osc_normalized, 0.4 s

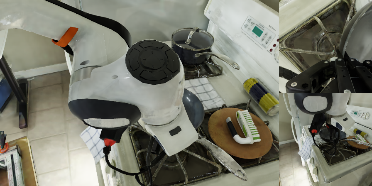R 481 -96 110, 23 26 -94, 64 69 35, 5. Camera 273 -395 603, 32 65 -69, 90 -44 0

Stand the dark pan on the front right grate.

[-0.058, -0.279, -0.179, 0.003, 0.001, 0.011, 1.00]
